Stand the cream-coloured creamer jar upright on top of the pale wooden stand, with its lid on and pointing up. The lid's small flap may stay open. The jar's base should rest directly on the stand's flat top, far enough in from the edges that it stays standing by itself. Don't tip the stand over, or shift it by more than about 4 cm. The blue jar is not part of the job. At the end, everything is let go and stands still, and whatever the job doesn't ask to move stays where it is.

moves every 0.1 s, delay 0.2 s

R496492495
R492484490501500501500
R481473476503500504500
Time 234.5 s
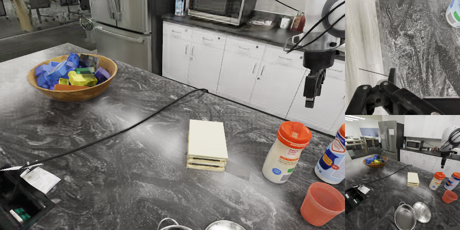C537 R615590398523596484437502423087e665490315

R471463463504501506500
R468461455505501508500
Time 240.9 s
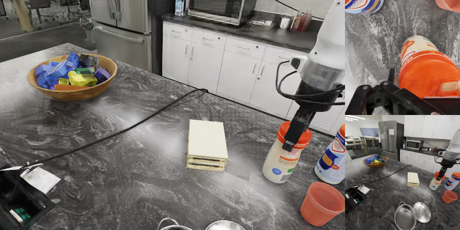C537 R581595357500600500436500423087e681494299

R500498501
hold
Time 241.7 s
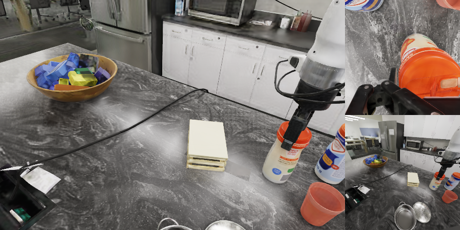C537 R581594357500600500437500423077e680494299

R501500499500500500460
R501500500500500500460
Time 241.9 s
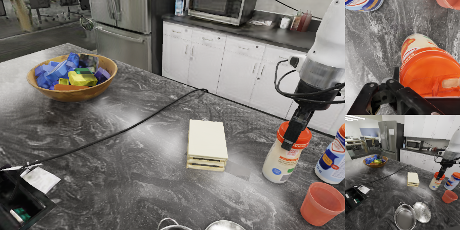C537 R581594357500600500437500423077e680494299

hold
hold
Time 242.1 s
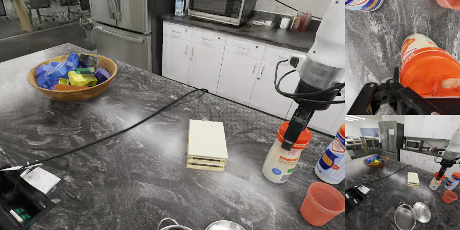C537 R581594357500600500437500423077e680494299

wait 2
R501491499
R501482499
R497462501
R493444503
R477437510
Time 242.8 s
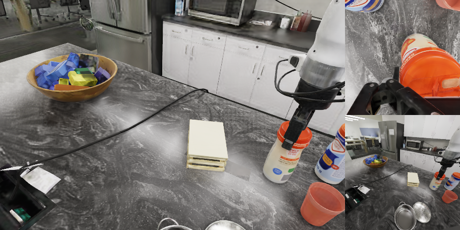C537 R581592357501600499437500423077e681494299

R462438517
R455454520
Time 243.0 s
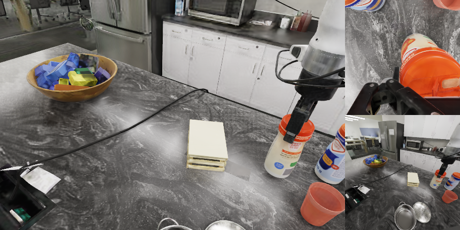C537 R579584358500600500437500423077e681494299

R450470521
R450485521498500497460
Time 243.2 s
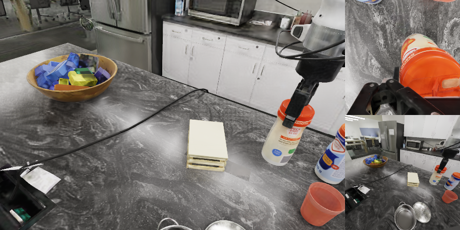C537 R573574361497600501437499422069e678494300

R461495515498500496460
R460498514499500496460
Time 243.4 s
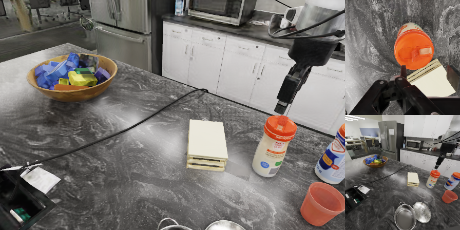C537 R567570364497600501437499422050e673492304

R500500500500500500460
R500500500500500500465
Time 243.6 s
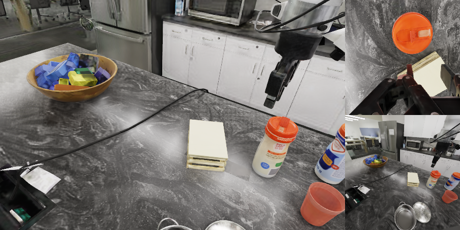C537 R561571367498600500437498422029e667490308

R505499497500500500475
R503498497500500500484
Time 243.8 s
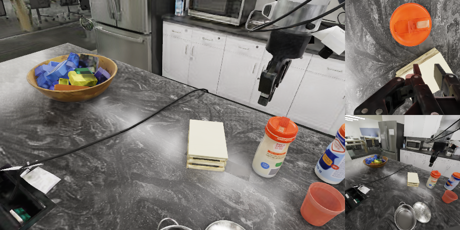C537 R561571367498600500437498422015e666490308

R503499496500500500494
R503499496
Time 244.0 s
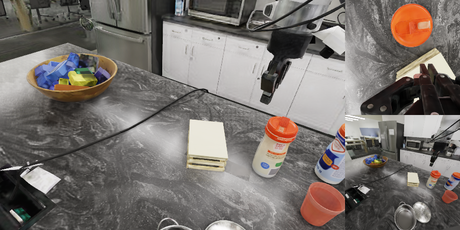C537 R561571368498600500437498422000e666490308

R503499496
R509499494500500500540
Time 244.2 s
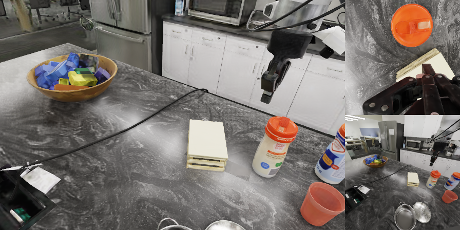C537 R561571368498600500437498422000e666490308

R515499491500500500540
R524501487501500499540
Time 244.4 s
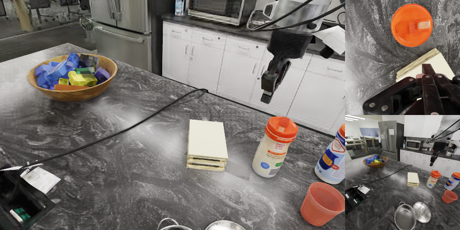C537 R561571368498600500437498422002e666490308

R529502486501500499540
R530503486501500499540
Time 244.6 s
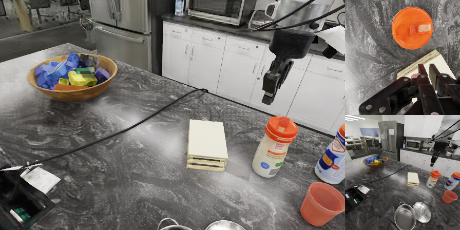C537 R564570366498600499437499422020e668491307

R524503489501500500540
R519506492501500500540
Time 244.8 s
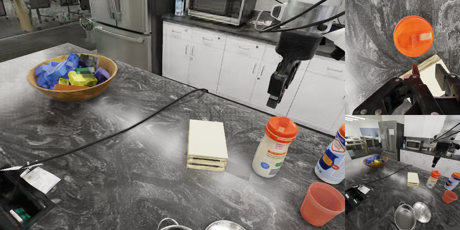C537 R567571364499600499437499422037e671491305

R516509494501500500540
R513511496501500500533
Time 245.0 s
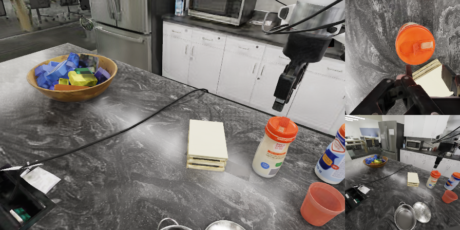C537 R570571363499600499437499422055e674492303

R511511497501500500524
R509510498501500500515
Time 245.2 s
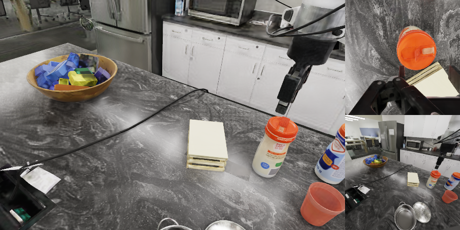C537 R572572362500600499437499422072e675492302

R507509499502500501506
R506509500
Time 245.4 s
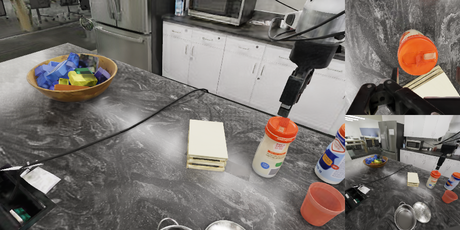C537 R574574361501600499437499422088e676493302

R505508501
R503506502
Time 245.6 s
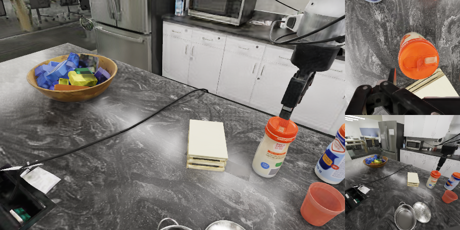C537 R575575360501600498437499422088e677493301

R501504503502499502500
R500502503502499502500
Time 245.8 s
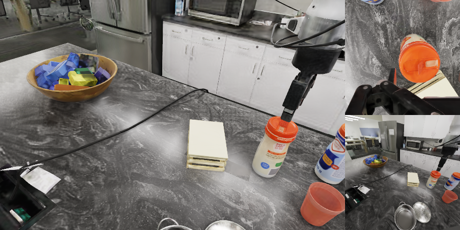C537 R576576360501600498437499422087e677493301

R499502504502500502500
R499502504502500502500
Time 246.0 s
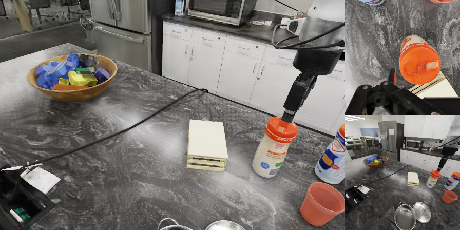C537 R576576360501600498437499422087e678493301

R499502503502500502500
R499501503
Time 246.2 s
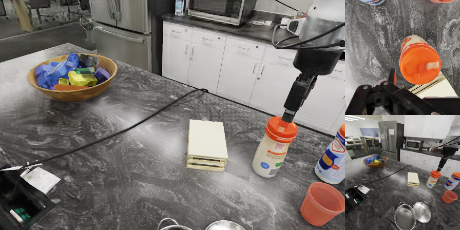C537 R576576360501600498437499422087e678493301

R500501502
hold
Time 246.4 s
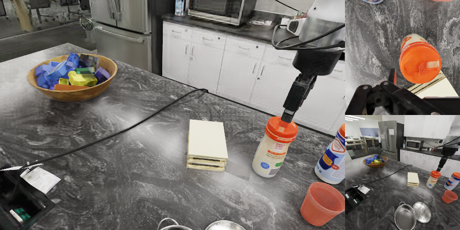C537 R575576361500600499437499422087e678493301

hold
hold
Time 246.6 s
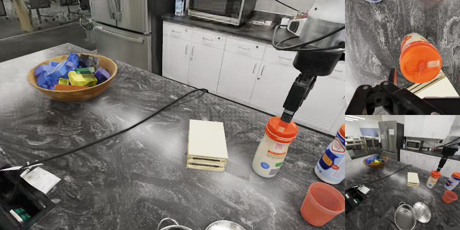C537 R575576361500600500437499422087e678493300

hold
hold
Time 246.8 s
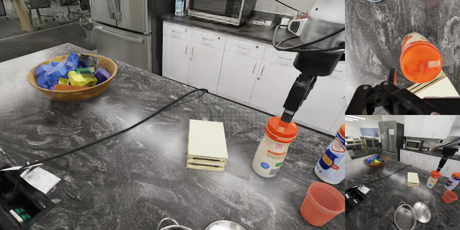C537 R576576361499600500437500422087e678494300

hold
R498507502
R497514504
R496523504
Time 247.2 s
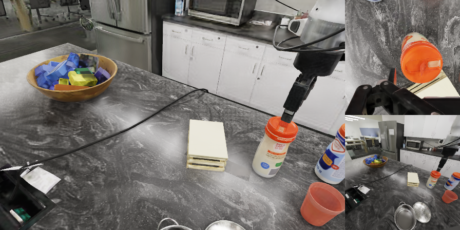C537 R576577361499600500437500422087e679494300

R496530503
R497525503
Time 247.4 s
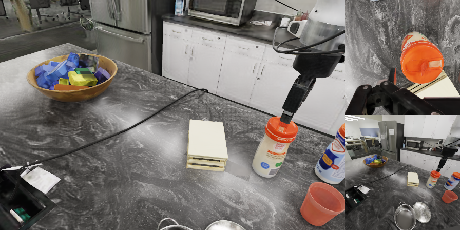C537 R575579361499600500437500422087e678493300

R497524502
R497522502
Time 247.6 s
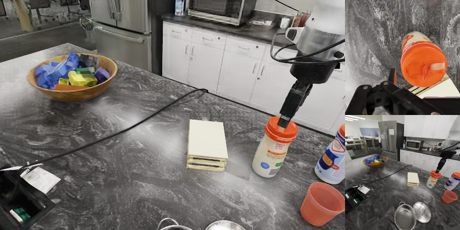C537 R575583362499600500437500422087e678493301

R497521502
R498516501
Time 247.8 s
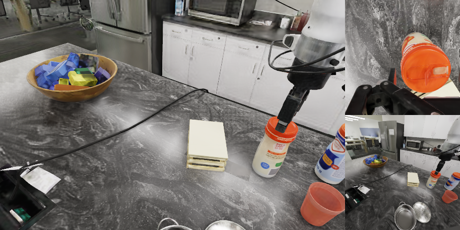C537 R575586362499600500437500422087e677493301

R498514501
R497512501
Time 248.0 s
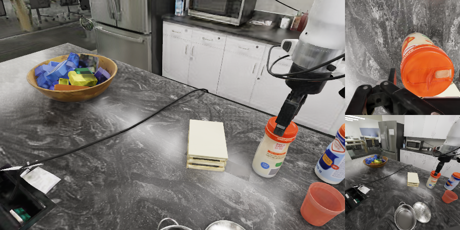C537 R575589362499600500437500422087e676493302

R497512501
R497513501
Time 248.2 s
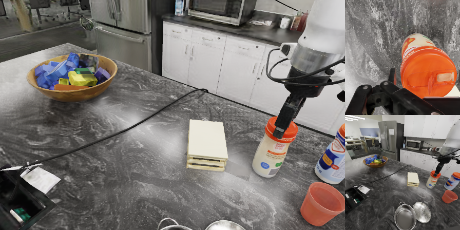C537 R575590362499600500437500422087e676493302

R497513501
R497513501
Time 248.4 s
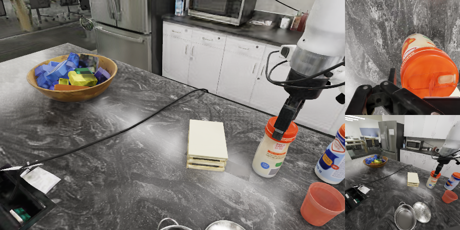C537 R575591362499600500437500422087e675492302

R497510501
R497507501
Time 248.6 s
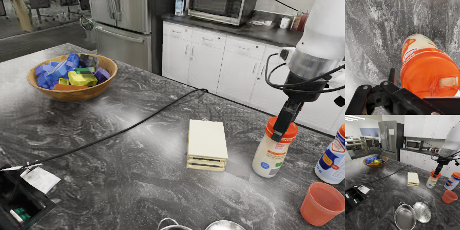C537 R575593362499600500437500422087e675492302

R497505501
R497503501
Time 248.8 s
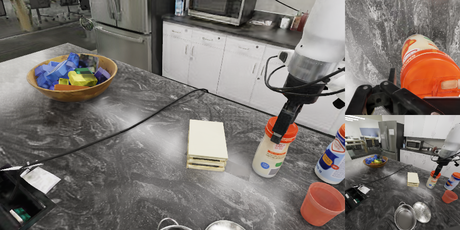C537 R575594362499600500437500422087e675492303

R497503501
R498501501
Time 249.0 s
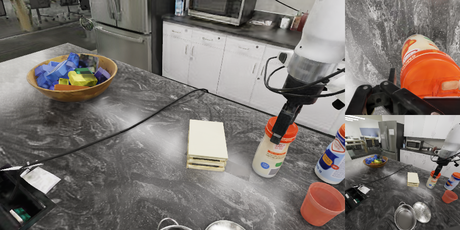C537 R575594362499600500437500422087e674492303

R498500501
R498498501
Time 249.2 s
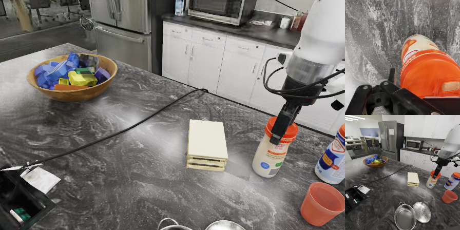C537 R575595362499600500437500422087e674492303

R498498501
R499498500
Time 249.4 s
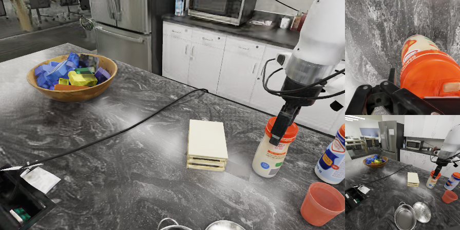C537 R575595362500600500437500422087e673492304

hold
hold
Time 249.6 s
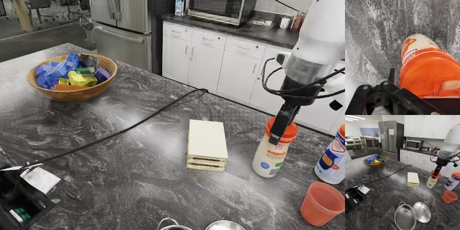C537 R575595362499600500437500422087e673492304

hold
hold
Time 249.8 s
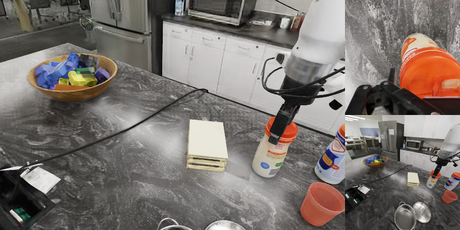C537 R574595362499600500437500422087e673492304

R501500499500500500460
R501500499500500500460
R501500499500500500460
